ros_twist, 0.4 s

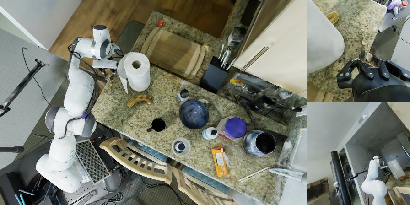R 489 389 36, -26 -35 -90, -82 57 1, 50. Camera 477 -153 1274, 12 18 -98, 84 -54 1

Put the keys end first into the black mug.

twist: {linear: {x: -0.089, y: -0.156, z: 0.202}, angular: {x: 0.33, y: -0.39, z: -0.31}}
gripper: {position: 0.011}
